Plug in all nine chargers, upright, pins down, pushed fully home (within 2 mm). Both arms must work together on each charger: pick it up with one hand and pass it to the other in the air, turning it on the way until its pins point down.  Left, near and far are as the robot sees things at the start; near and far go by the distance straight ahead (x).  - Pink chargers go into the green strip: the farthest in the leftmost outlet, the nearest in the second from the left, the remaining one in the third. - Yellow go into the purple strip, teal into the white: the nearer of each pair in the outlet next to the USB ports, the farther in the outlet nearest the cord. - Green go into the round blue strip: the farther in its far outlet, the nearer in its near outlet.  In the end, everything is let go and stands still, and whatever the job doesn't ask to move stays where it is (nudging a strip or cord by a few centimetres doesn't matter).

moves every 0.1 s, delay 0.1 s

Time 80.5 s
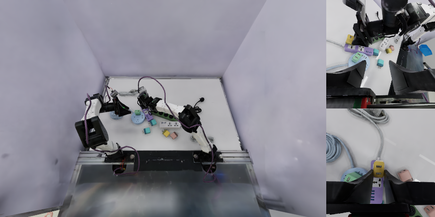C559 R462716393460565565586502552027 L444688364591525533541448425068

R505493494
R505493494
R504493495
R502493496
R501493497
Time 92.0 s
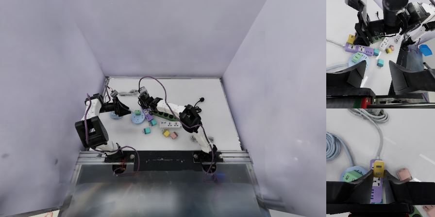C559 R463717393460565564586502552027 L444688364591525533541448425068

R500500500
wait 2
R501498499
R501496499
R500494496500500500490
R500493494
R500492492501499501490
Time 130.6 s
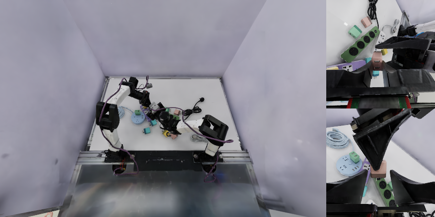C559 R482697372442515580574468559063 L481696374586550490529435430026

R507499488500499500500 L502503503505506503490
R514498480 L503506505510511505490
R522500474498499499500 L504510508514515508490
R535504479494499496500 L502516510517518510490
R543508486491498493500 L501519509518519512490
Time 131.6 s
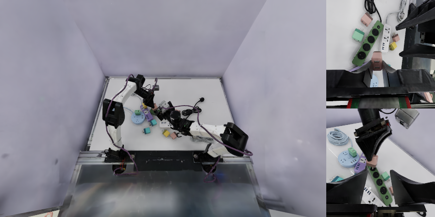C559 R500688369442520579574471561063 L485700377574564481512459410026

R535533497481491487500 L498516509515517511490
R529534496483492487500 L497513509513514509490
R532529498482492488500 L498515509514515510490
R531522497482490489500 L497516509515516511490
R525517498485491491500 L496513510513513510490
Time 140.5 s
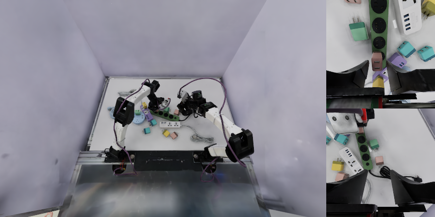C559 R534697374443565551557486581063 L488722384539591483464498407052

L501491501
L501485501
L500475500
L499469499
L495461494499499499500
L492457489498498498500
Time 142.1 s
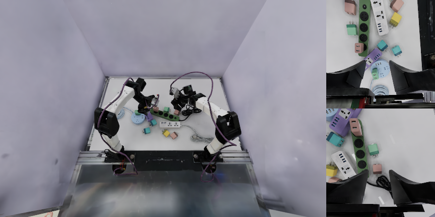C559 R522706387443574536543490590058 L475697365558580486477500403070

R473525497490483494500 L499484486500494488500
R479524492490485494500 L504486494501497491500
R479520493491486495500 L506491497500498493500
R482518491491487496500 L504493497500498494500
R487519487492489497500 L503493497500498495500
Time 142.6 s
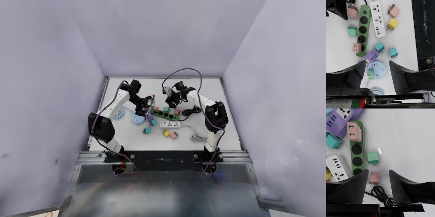C559 R514714393444579523531494595058 L474694362563577488480501402070

R492517484493491498500 L503494497499498495500
R494516483494493499500 L502493497500498496500
R493514484494494499500 L501493498500498497500
R493515484495494499500 L501495499
R493516485495494499500 L500498500
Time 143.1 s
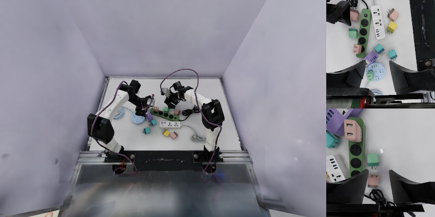C559 R513718393445581519527496596058 L475693361566574489482501402070

R493516486495494500500
R493514486496495500500
R493511486496495500500
R493509486496495500500
R494508485496495500500
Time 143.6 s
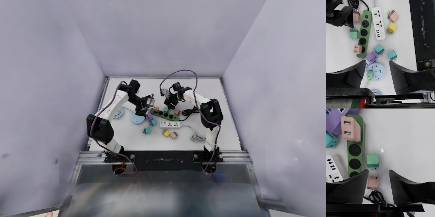C559 R513720393445582518526497596058 L475692361567574489483501402070

R494509485496496500500
R494508485496496500500
R495508486496496500500
R498507489496497500500
R502507492497499500500
R503505495
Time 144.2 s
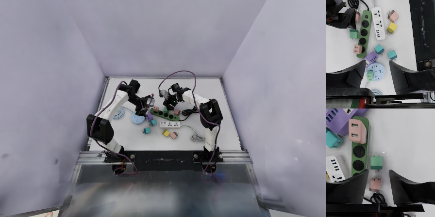C559 R511721390443581514522499597058 L475692361567574489483501402070

R503503497
R501498500
R501497501
R500498501
R500497501
R500498500
R500498501
R500498501
R500498500
R500498501
R500498501
R500498501
R500498500
R500498500
R500498500
R500498500
R500503501
R500509501
R500514501
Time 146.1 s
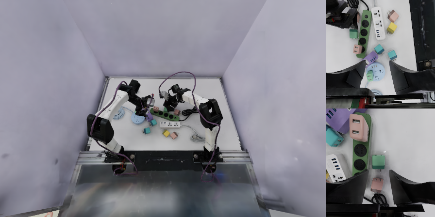C559 R511723389444582512522501597058 L475693361567574489483501402070

R499517501
R499518502
R498520503
R499522503
R498523503
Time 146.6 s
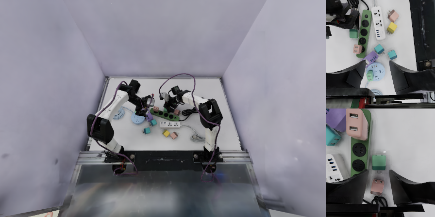C559 R511727388443581513522500597058 L475693361567574489483501402070

R499521503
R499517502
R500514502
R499512501
R500512501
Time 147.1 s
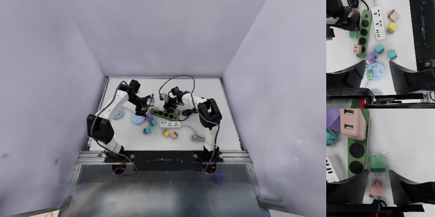C559 R511729389443581514522499597058 L475693361567574489483501402070

R500512500
R501511500498500498460
R501508499499500499460
R500503500500500499460
R501502500500500499460
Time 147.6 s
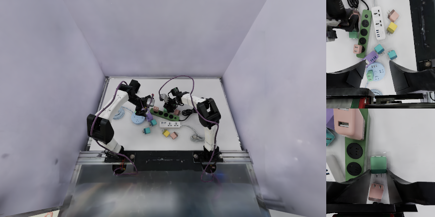C559 R511731389443581513522500597041 L475693361567574489483501402070

R501502500500500499460
R502502500500500499460
R501493500 L502500500499497495500
R501485500 L504500500498494490500
R501470499 L506498501498492484500
R501455498499499500490 L511490502499490479500
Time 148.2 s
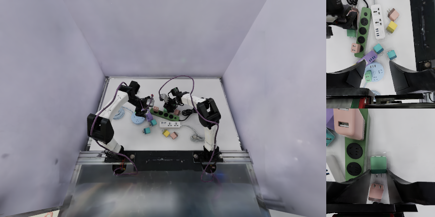C559 R511731388444582512522501597041 L473698361568572488487496401070

R500449500 L514482503502492479500
R495441495500495505490 L516477503503492477500
R491438485499491509490 L517477504503492477500
R488437480499489511490 L515479503502492478500
R483438473498485516490 L515479505502491476500
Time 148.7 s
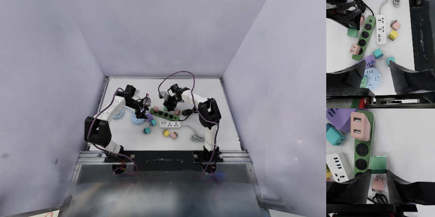C559 R510721386443582505519507598041 L475699361581558496500494400070

R479441468497482519490 L516477506502489473500
R477446464495479522490 L516477506502488471500
R475449463494478523490 L516474507503488470500
R480454471497482520490 L515470510505493476500
R481456473498484519490 L514467511506494477500
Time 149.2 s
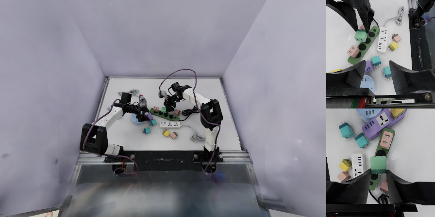C559 R505712377431571487499517598041 L478701360592537510516486402070

R482459474498485517490 L513467511507495479500
R482459475498485517490 L510473506506495481500
R484461479499487515490 L509472505506496484500
R486465481499489514490 L508469507508497485500
R489470483498491512490 L507470506508497486500
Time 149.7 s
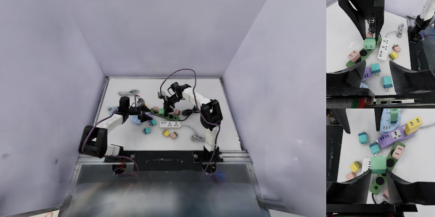C559 R501707371425562475485520597041 L480699362596522518522481404070

R490471484498492511490 L507474503507498487500
R490472485498492511490 L506476502507498488500
R489472485499492511490 L506479503506497488500
R490475487499493510490 L505482503505498491500
R492477490499494508490 L506485503504496489500
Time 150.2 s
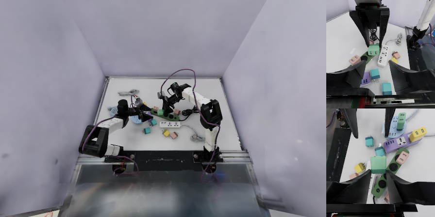C559 R499704367423557470478521595041 L482697362597510522524479405070

R493478492499496507490 L507484505504494487500
R494480494500497507490 L506486504505494489500
R495482494499497506490 L505484505506496492500
R495482494499497506490 L504478505508497494500
R496483495500497505490 L503480504508498496500
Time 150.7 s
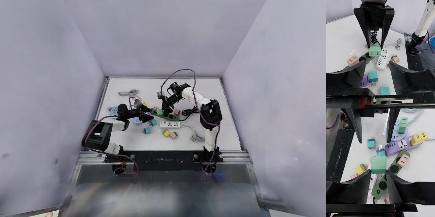C559 R498702366423554467475521595041 L482696362596502527526476407070

R496487496500498504490 L503485503506499497500
R498492497 L503488502505499498500
R500495498 L503489502504499498500
R501496500 L502492502503499499500
R501497501 L501494502
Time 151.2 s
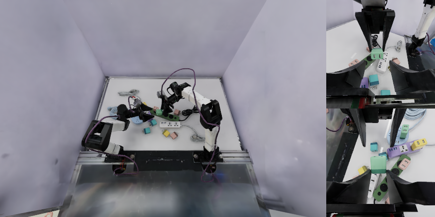C559 R497700365422551465473522594041 L483694362596499528527478406070

R501497502 L500495501
R501497502 L500496501
R500497502 L500496500
R500498501 L500498500
hold
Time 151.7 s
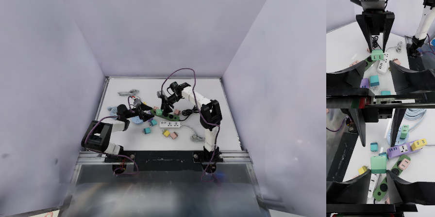C559 R497700365421551465472521594041 L483693363596498528527479406070

hold
hold
hold
hold
hold
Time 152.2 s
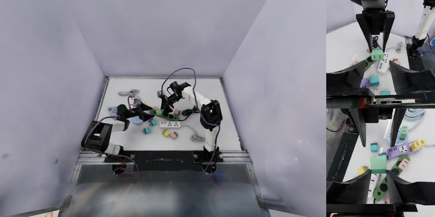C559 R497699365421551466472520594041 L483693363596498528527479406070

hold
hold
hold
hold
hold
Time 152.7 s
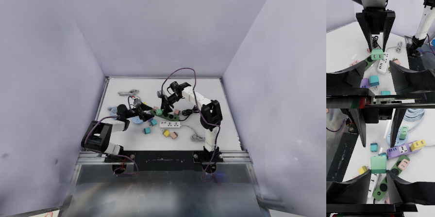C559 R497699365421551466472520594041 L483693363596499528527479406070

R501501500 L507502501501499500500
R500500500 L514506502501497501500
L519508503501497501500
L517510506501496501500
L513512510500495501500
L507511511500495501500
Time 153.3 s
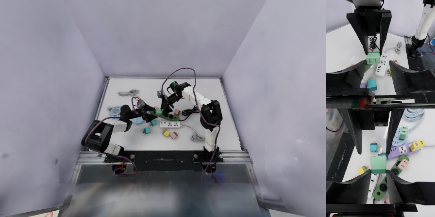C559 R497699366421551466472520594041 L489694362596499528527479406070

L506508510501496501500
L506505509502497500500
L508505508
L509507507
L508507506
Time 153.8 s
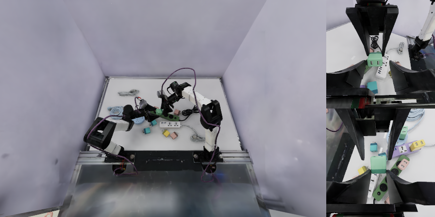C559 R497699366421551466473520594041 L492696363595500530529479407070

L506504506
L503503505502498500500
L501501505503498500500
L501501505
L501501504
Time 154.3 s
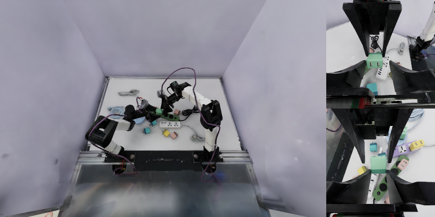C559 R497699366421551466473520594041 L493697364595500531530479407070

L501501503
L501502502
L500502502
hold
hold
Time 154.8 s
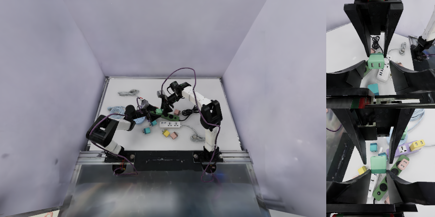C559 R497699366421552466473520594041 L494698365595500531531481407070

hold
hold
hold
hold
L500501499499501500460
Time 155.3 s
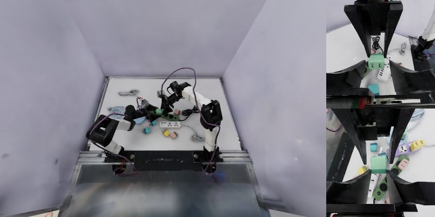C559 R497699366421552466473520594041 L494697365595499531531481407070

L500501499499501500460
L500501499499501500460
L501501499499501500460
L501501499499501500460
L501501499499501500460
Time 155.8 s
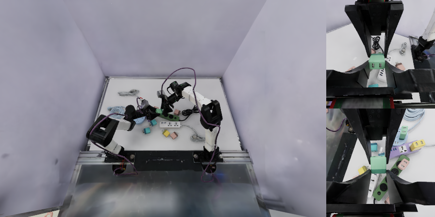C559 R497699365421552466473520594041 L494697365595499532531481407041

hold
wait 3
R500500500500500501523
R500500500500500501523
R500500500500500501522
hold
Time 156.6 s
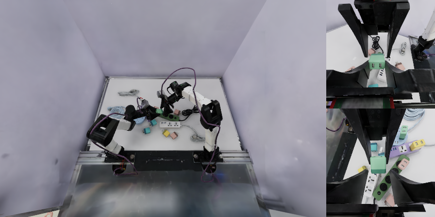C559 R497699366421552466473520594063 L494698365595500531530481407041

hold
hold
L499498501
R505497502 L495499502498496502490
R510494504500501499500 L490499503496493504490
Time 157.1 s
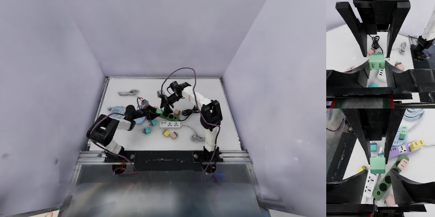C559 R497699366421552467473520594063 L494698365595501531530480407041

R517490506 L483499503493488507490
R522485509 L478497504492485510490
R530485513501503498500 L472502505489481513490
R534489513500505496500 L469510506486479516490
R533498510500507494500 L468515506483478518490
